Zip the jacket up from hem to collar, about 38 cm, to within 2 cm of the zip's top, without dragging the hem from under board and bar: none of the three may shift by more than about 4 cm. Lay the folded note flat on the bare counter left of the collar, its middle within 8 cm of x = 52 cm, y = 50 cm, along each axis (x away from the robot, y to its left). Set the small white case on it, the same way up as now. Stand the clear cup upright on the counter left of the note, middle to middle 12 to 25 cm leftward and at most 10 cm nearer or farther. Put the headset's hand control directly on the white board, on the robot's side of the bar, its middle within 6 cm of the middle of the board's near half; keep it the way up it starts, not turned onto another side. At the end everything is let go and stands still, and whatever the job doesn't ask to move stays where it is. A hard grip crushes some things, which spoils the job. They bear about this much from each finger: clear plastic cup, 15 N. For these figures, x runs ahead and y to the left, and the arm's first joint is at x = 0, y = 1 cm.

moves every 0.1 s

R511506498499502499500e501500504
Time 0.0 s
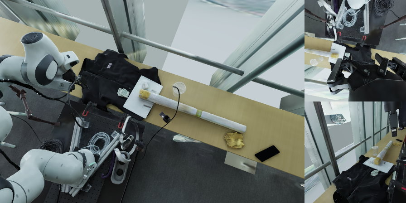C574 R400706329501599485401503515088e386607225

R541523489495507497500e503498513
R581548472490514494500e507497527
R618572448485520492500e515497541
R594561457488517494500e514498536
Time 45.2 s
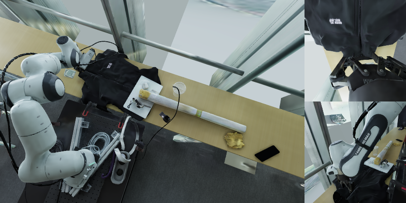C574 R372790402500600500459500409075e382655307

R506487482499496500519
R501494488500496500509
R499497492500496500500
R499496494501496500500
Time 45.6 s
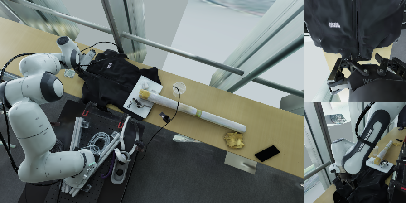C574 R373789398500600499460499408088e383651306

R499495497501497500500
R499495499
R500496501
hold
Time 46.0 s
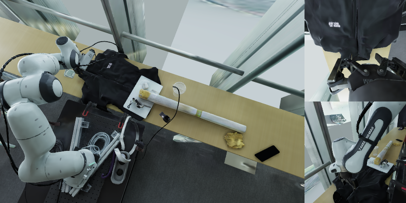C574 R373787397500600499462499407088e383650305

hold
R500502501
R500502501
R500502501
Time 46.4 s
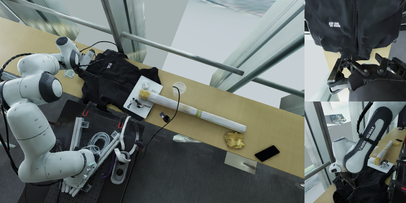C574 R373787397500600500462500407088e383650305

R500502502
R500502502
R500502502
R500502502
R501502502
R510501503500503500500e504502502
R536501506500509500500e515502503
R575501508500518500500e533502504
R618500506500529500500e553502503
R654499499500538500500e570502500
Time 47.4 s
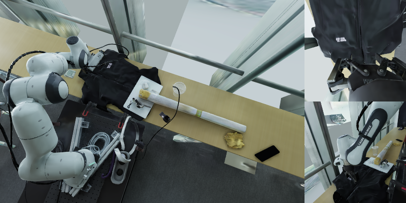C574 R395787398501600500447500415088e391650305

R618499497500530501500e555502499
R626498487500533501500e559502494
R632497476501538501500e562502488
R647496462501544501500e569502481
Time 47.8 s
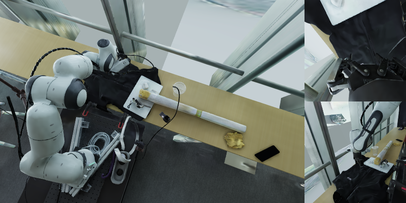C574 R439787392501600500421501439088e410650303

R610497469501533501500e553502484
R608496460501532501500e552502480
R594496458501531502500e546502479
R584496458500529501500e540502479
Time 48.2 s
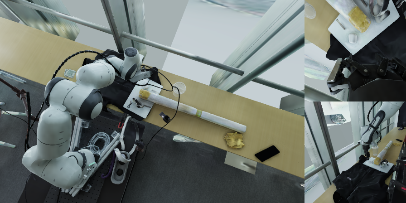C574 R476787377502600500405501468088e426650297

R564496467500523501500e531501482
R534497482500515502500e519501489
R509498497500508502500
R495498505500504502500
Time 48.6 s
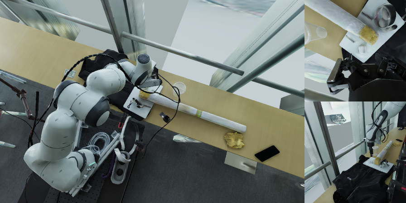C574 R489786369501600500402501481088e433650293

R492499507500503502500
R496499505499503501500
R499498502499503501500
hold
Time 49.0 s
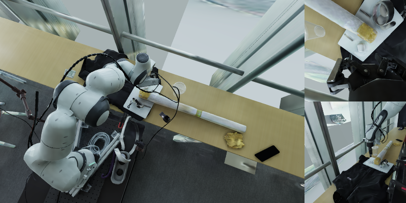C574 R488786371501600501402501482088e433650293

hold
hold
hold
hold
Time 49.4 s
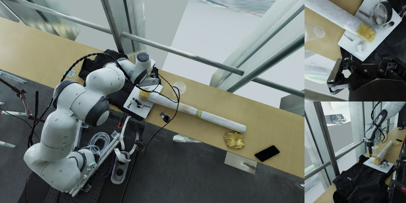C574 R488785371500600500401500484088e433650293

hold
R501502500
hold
hold
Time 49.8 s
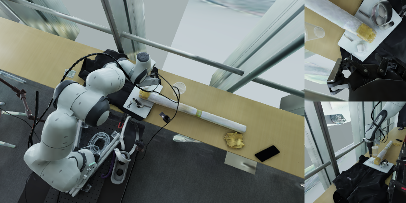C574 R488786371500600500401500484088e433650293

hold
hold
hold
hold
R499510499500495500475
